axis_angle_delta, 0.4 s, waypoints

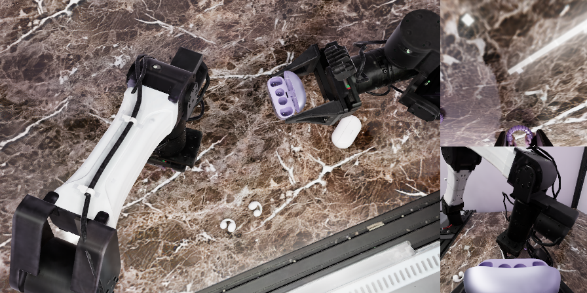R 272 -61 182, 8 100 -3, 100 -8 -1, 64. L 273 141 20, -23 17 -96, -59 -80 0, 28. Camera 135 98 757, 18 -7 -98, -37 -93 0

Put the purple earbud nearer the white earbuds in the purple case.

right position: 0.0 -0.1 0.0; rotation: -0.43 0.15 0.89 0.2; gripper: 2.3
left position: 0.2 -1.5 5.8; rotation: -0.98 -0.12 -0.18 17.3; gripper: 2.4
